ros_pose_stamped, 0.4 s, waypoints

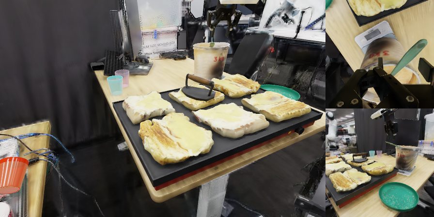R 697 -242 264, 20 -13 -97, 60 80 2, 62. Camera 205 528 382, 66 -57 -48, -66 -75 -2
pose: {position: {x: 0.6973, y: -0.2420, z: 0.2643}, orientation: {x: 0.316, y: 0.941, z: -0.030, w: 0.116}}
gripper: {position: 0.0619}

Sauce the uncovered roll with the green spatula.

pose: {position: {x: 0.7069, y: -0.2456, z: 0.2601}, orientation: {x: 0.314, y: 0.942, z: -0.040, w: 0.113}}
gripper: {position: 0.0618}
